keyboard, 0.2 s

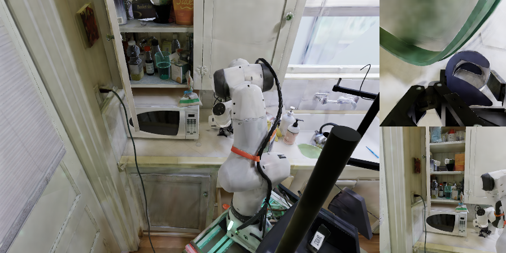R 246 903 1107, 28 81 51, 67 22 -71, 56. Camera 940, 0 62 78, 100 0 0

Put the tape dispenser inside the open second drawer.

> a2 r11 s4 x39
